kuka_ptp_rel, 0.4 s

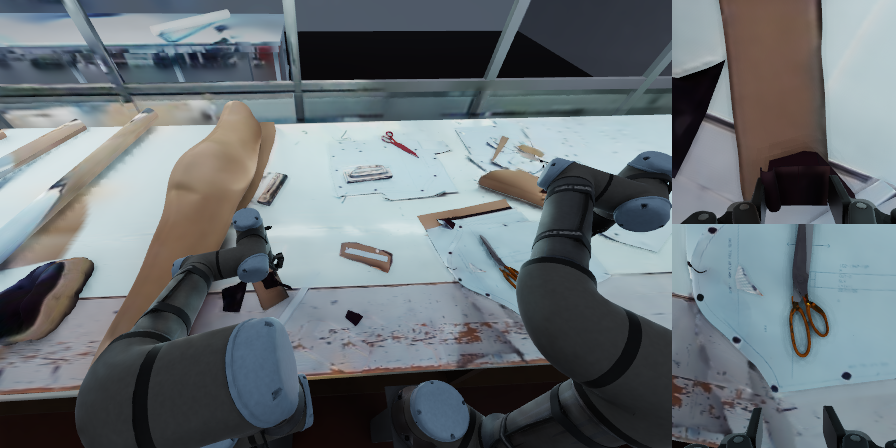R joints -129 -103 -80 -88 90 -51, 372 -721 302, 0 0 -100, 21 -98 0, 45. L joints -78 -88 -126 -55 90 -11, 429 207 108, 0 0 -100, 38 -92 0, 46. Camera -57 -1 961, 64 -4 -77, -6 -100 1

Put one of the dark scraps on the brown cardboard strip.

L: PTP_REL {A1 1.32, A2 -13.34, A3 6.71, A4 6.64, A5 0.00, A6 1.32}
L: GRIP(35.9)
